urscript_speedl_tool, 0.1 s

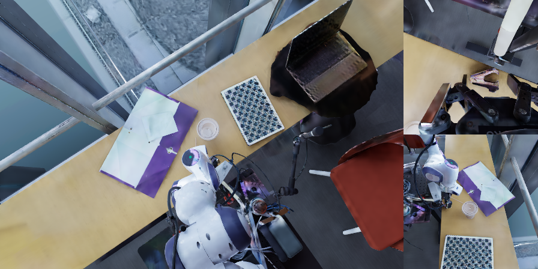R 65 1409 29, 25 95 -17, -56 0 -83, 78. Camera 1430, 1 99 15, 100 -1 0

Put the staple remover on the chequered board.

speedl(in_tool([0.000, 0.000, 0.000, 0.00, 0.00, 0.00]), a=5)
rq_move(39)
